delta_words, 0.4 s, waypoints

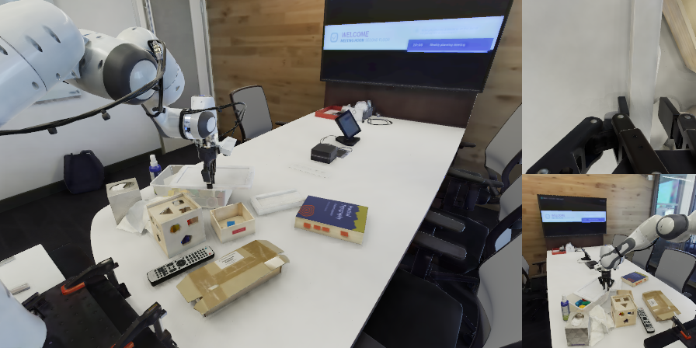R -209 516 942, -1 100 0, -6 -1 -100, 34. Camera 643, -1 45 89, 100 2 0

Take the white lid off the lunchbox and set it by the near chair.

R left 2 up 15 near 6 tipleft 1 close 34
